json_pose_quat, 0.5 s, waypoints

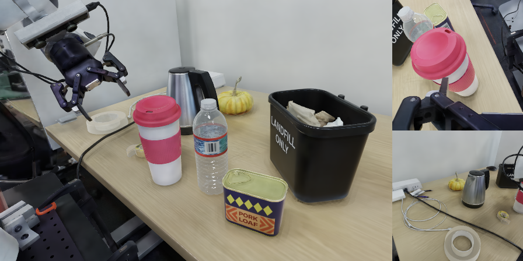R 296 56 173, 8 -76 -65, -91 21 -35, 90. Camera 114 -413 341, 59 67 -45, 72 -69 -8
{"arm": {"position": [0.296, 0.056, 0.173], "rotation": [0.199, 0.509, -0.751, 0.370], "gripper": 0.090}}

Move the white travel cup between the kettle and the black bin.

{"arm": {"position": [0.306, 0.053, 0.106], "rotation": [0.278, 0.651, -0.503, 0.496]}}
